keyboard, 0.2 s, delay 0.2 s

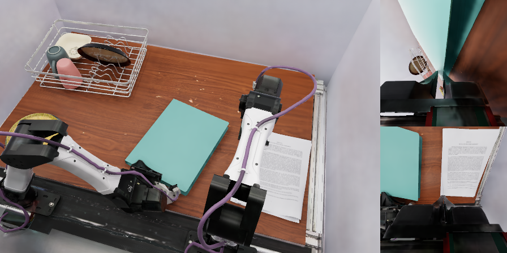R 171 771 477, 10 93 35, 96 0 -26, 0. L -160 916 489, 20 53 83, -23 85 -48, 12. Camera 945, 0 82 58, 100 0 0

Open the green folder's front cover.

L> x12
